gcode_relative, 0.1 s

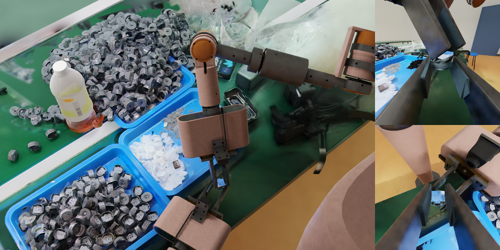R 337 37 122, -57 23 -79, 35 94 1, 19. L 338 39 91, 41 -91 -1, -91 -41 0, 25. Camera 35 338 988, 45 -31 -84, -57 -82 0

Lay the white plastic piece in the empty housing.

T1 G91 G1 X0.1 Y-0.4 Z1.2 A0.0 B0.0 C0.0 S0.0
T2 G91 G1 X0.0 Y0.0 Z0.0 A0.0 B0.0 C0.0 S0.0
